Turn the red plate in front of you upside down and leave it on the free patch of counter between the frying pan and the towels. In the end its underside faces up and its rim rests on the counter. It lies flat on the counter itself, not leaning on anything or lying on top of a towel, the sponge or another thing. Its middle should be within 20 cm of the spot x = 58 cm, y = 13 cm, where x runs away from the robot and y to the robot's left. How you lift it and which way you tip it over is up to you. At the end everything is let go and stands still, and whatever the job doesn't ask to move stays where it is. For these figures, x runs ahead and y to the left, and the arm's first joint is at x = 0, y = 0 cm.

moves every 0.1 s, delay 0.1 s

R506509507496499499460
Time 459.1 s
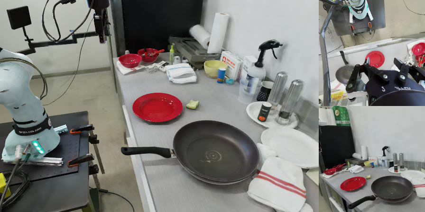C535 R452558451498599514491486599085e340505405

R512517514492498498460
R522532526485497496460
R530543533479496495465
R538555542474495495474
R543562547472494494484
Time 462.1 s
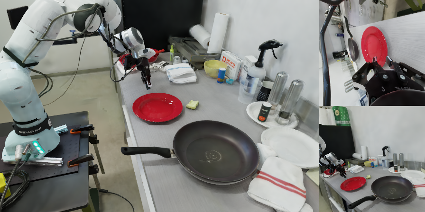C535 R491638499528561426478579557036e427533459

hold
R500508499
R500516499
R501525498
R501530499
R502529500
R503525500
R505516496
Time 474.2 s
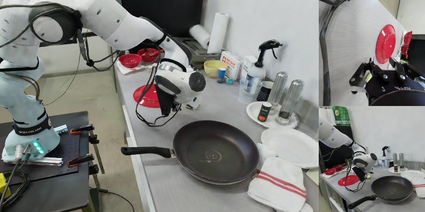C535 R517636468476570567476429566062e434523407

R487429504486498497518
R484455502491498499509
R485478501495498501500
R486496499499498503500
R489505499501498504500
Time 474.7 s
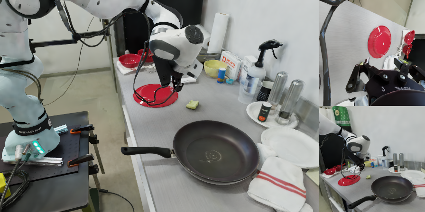C535 R517614468482581556471442576085e421511413

R491506501502498504500
R492503503502497503500
R495501505502497502500
R498500504502498501500
R500500504
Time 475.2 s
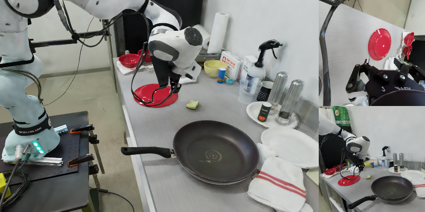C535 R514615468479581555473441576085e421511413

R502500503
R502499503
R503499503
R503498503
R503498502
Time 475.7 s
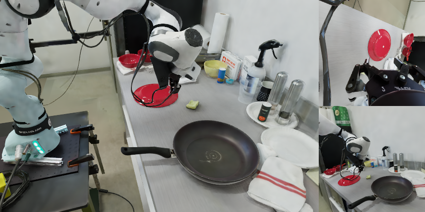C535 R514616468478580555472441575085e421511413

R502498501
R502499501
hold
hold
hold
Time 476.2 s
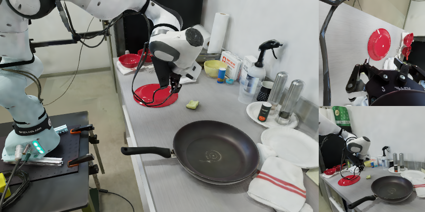C535 R515616469478580556471440575085e421512413

hold
hold
hold
hold
hold
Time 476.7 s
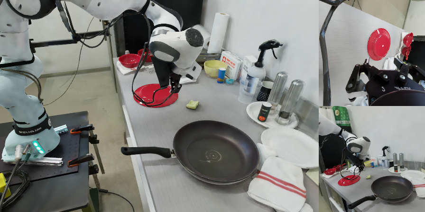C535 R515616469478580556472440575085e421512413

hold
hold
hold
hold
hold
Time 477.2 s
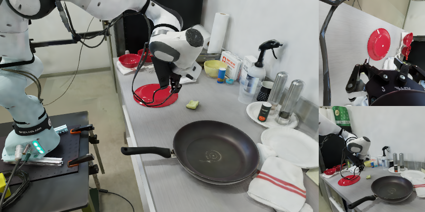C535 R515615469478580556472440575085e421512413

hold
hold
hold
hold
hold
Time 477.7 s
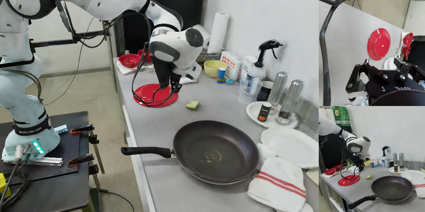C535 R515615469478580556472440575085e421512413

done
